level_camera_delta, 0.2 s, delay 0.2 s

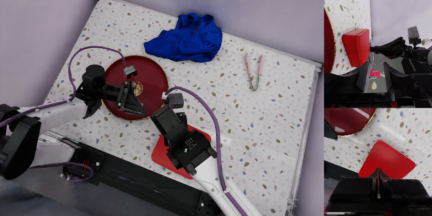R 39 618 45, -5 92 38, 99 0 11, 3. L -70 611 123, 97 11 -22, 11 -99 -1, 44. Camera 757, 0 98 21, 100 0 0

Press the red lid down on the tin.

R505542535475491503497 L494499496499502499501
